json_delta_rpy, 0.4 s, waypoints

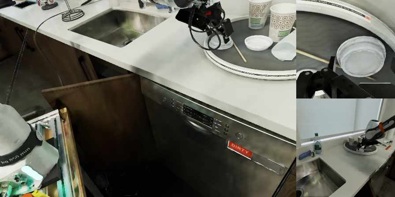R 766 85 809, 33 2 -94, -8 100 -1, 88. Camera 274 -494 1207, 20 72 -67, 90 -41 -17

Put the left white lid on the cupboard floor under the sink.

{"arm": {"position": {"x": 3.0, "y": 0.8, "z": -4.2}, "rotation": {"roll": 0.2, "pitch": -0.6, "yaw": -0.4}}}
